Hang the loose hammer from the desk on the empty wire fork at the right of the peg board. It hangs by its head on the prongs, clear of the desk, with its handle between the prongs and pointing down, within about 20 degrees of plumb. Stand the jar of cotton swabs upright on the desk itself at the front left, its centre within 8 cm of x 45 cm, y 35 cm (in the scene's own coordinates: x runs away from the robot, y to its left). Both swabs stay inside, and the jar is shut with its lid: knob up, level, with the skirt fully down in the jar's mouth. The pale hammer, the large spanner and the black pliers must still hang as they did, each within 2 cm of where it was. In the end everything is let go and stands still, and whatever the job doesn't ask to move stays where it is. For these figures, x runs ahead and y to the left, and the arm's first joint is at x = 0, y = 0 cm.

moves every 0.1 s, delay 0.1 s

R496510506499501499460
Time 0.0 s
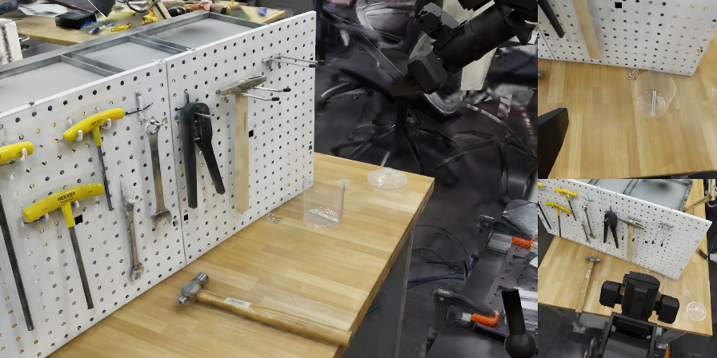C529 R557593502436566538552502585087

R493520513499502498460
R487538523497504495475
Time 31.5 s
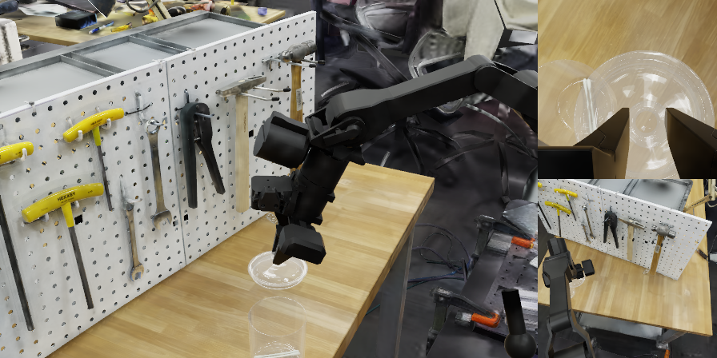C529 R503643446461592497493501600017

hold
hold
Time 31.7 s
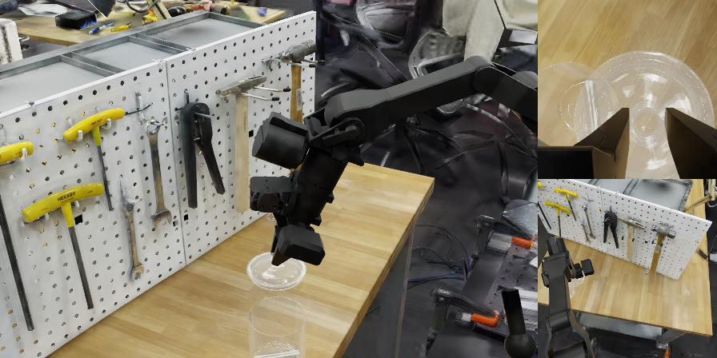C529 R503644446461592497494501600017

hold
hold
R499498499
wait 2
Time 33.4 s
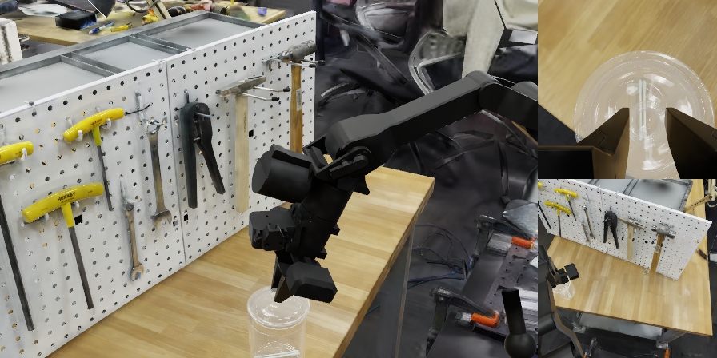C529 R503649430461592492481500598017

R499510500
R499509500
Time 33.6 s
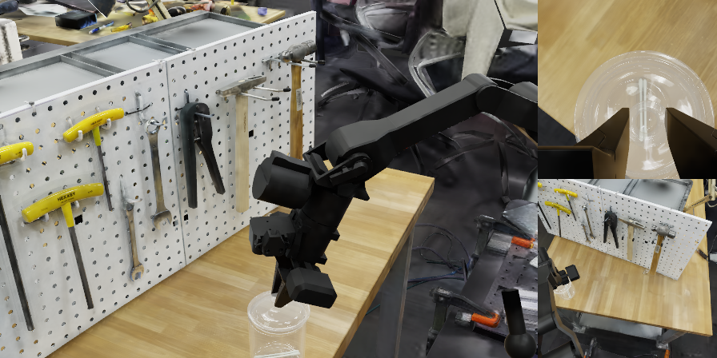C529 R503651430461592492481500598017

R500508500
R500505500
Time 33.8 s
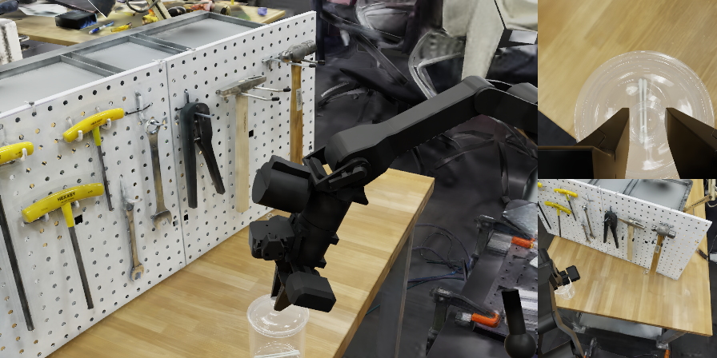C529 R503652430461592492481500598017

hold
hold
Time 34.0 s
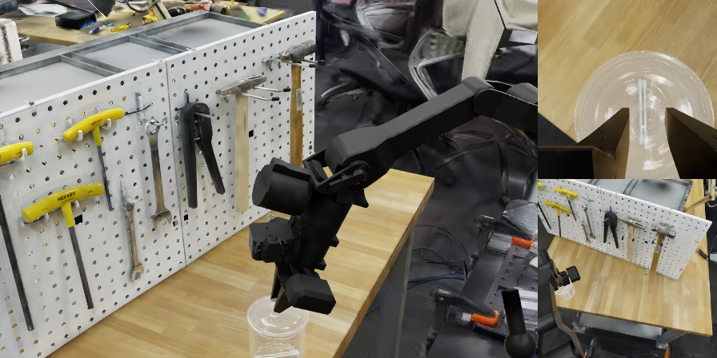C529 R503653430461592492482500598017

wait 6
R500500501500500500530
R500500500500500500530
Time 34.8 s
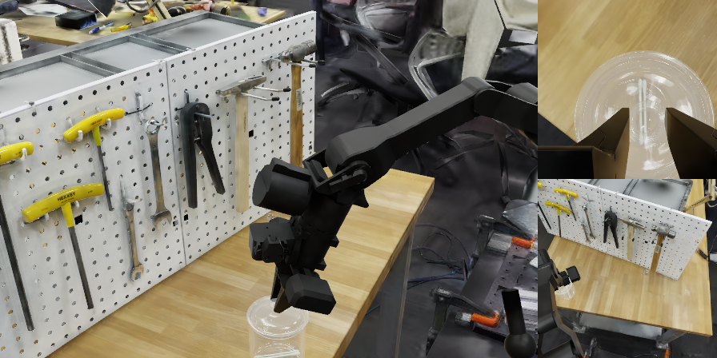C529 R503653430461592493482500598019

R500500500500500500527
R499499499500500500505
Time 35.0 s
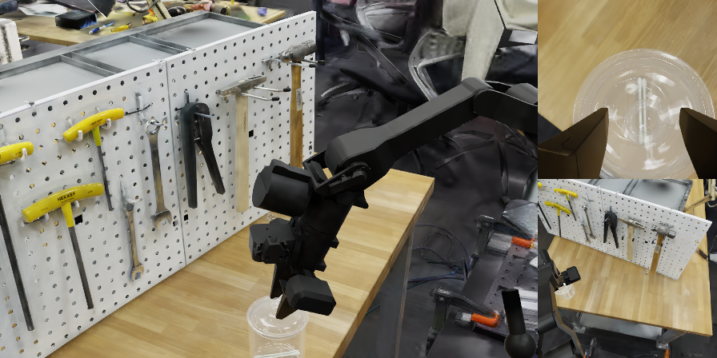C529 R503653430461592493482500598048

hold
hold
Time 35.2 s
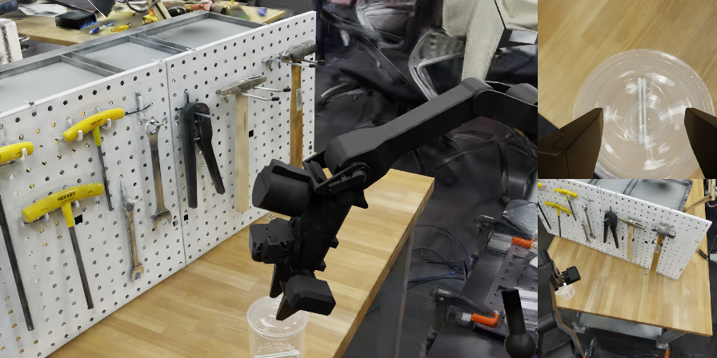C529 R503653430462592493482500598045

hold
hold
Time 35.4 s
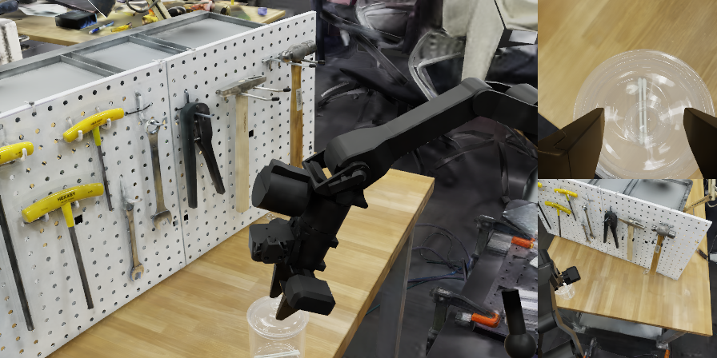C529 R503653430462592493482500598045

hold
R503491501
R505481501
R512469502
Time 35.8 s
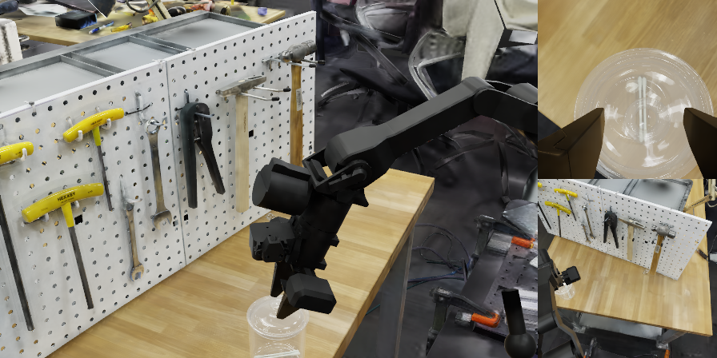C529 R504650430462592493482500598045

R515460502
R516462503
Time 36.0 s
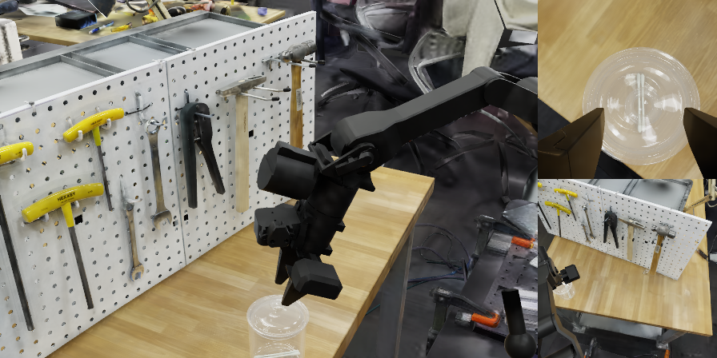C529 R507642431462592493482500598045

R515467503
R512476501
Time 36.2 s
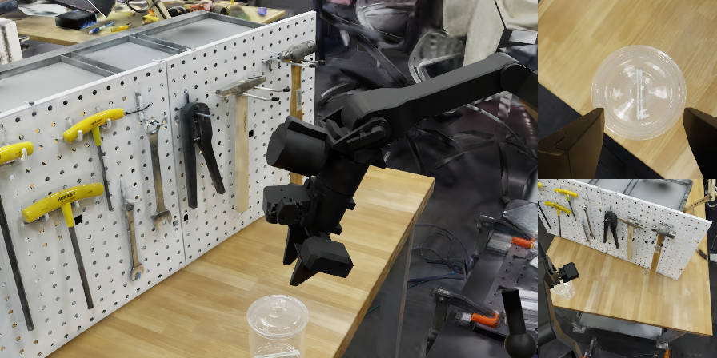C529 R510635431462592493482500598045

R508484502
R504492501
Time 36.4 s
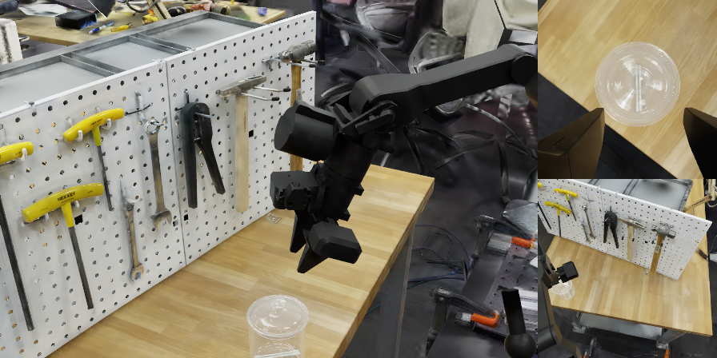C529 R511632431462592493482500598045

R501497500
hold
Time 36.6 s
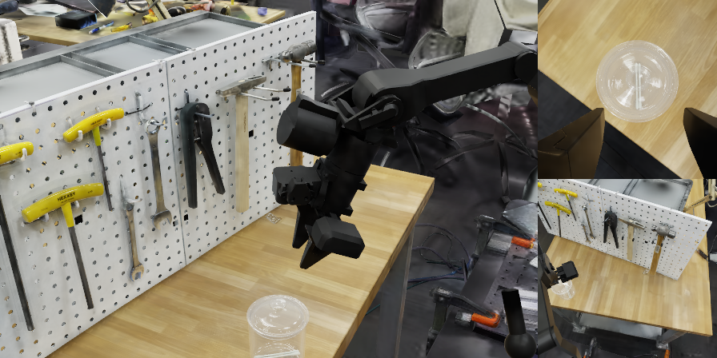C529 R512631432462592493482500598045

hold
hold
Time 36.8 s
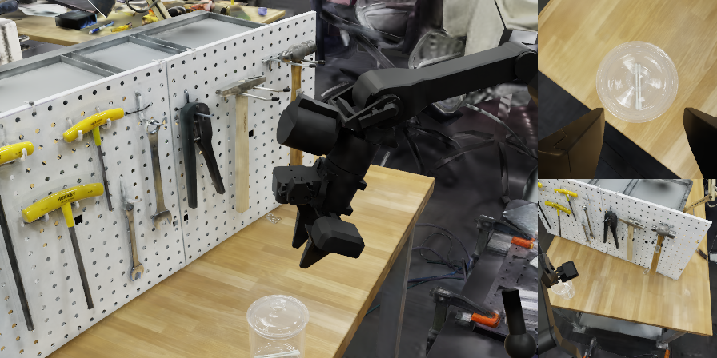C529 R511631432461592493482500598045

hold
hold
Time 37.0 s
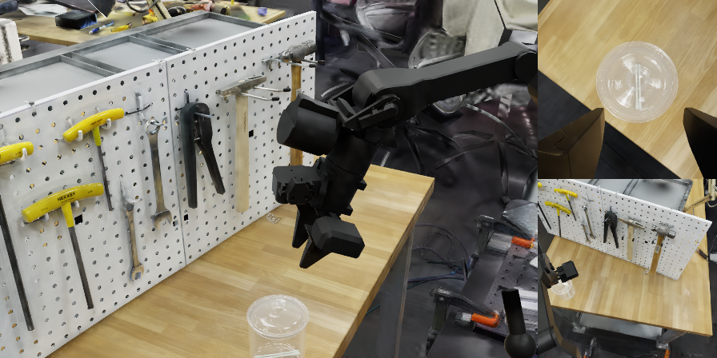C529 R511631432461592493482500598045

hold
hold
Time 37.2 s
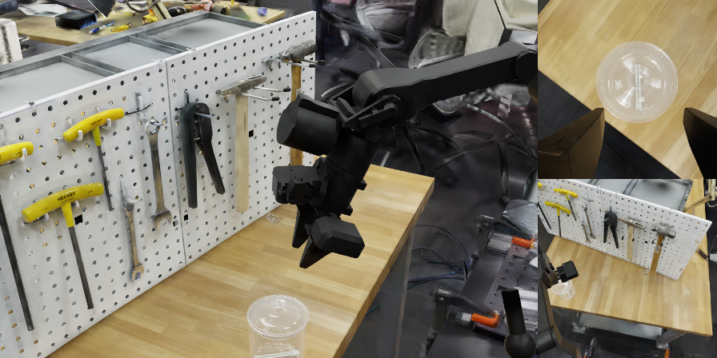C529 R511631432461592493482500598045

hold
hold
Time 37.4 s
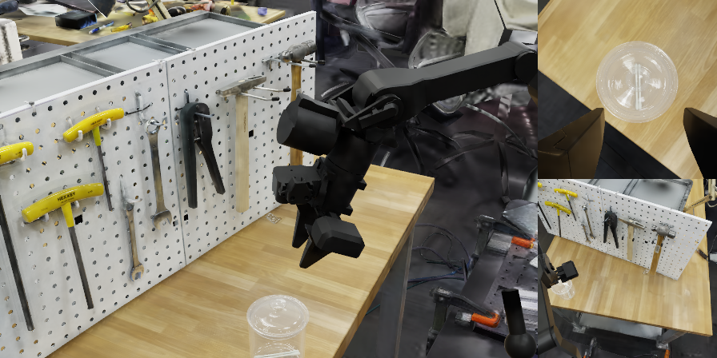C529 R511631432461592493482500598045

hold
hold
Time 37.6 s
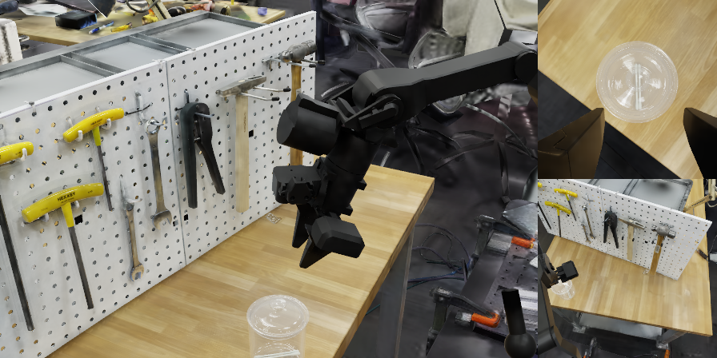C529 R511631432461592493482500598045

hold
hold
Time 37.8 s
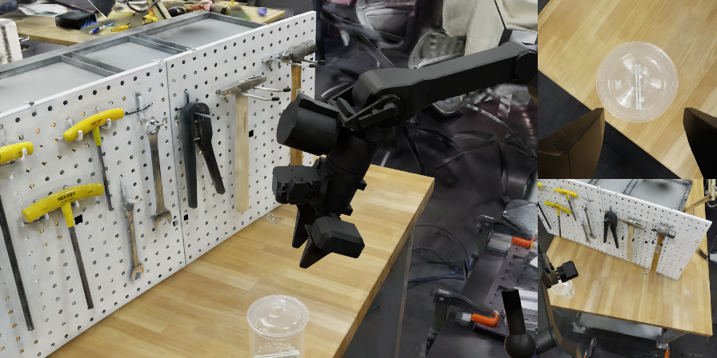C529 R511631432461592493482500598045

done
